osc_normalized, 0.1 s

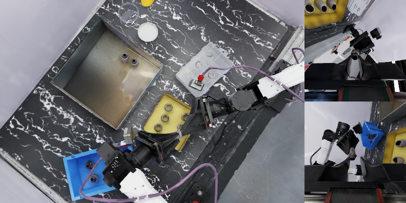R 206 87 218, 62 79 -4, 11 -14 -98, 38. L 217 129 232, -19 -87 -46, 58 -48 66, 25. Camera 274 166 1027, 8 -11 -99, -80 -59 0

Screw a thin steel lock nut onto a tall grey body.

[0.000, 0.000, 0.000, 0.000, 0.000, 0.000, 0.18, -0.001, 0.005, -0.012, 0.013, 0.030, -0.002, 1.00]
